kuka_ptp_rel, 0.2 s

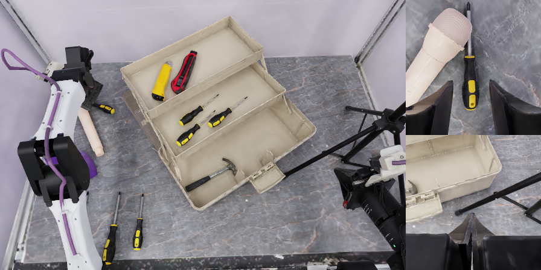R joints 0 28 40 -31 -12 -4, 229 -265 246, 92 22 -31, 23 -97 0, 0. L joints 5 139 126 -47 -23 -57, 568 399 72, 41 43 -80, 88 -42 22, 40. Camera 28 37 842, 45 0 -89, -3 -100 -1

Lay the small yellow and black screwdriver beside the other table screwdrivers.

L: PTP_REL {A1 0.06, A2 0.85, A3 -0.11, A4 0.98, A5 0.02, A6 0.20}
L: GRIP(39.1)
